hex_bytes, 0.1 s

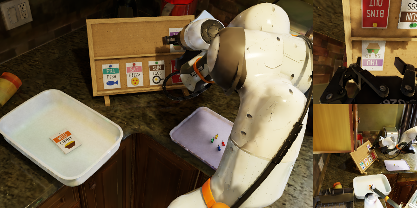R 132 639 1035, -17 59 79, -98 1 -21, 75. Camera 837, 5 68 73, 100 -8 0

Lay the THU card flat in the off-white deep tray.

803801816801807800187
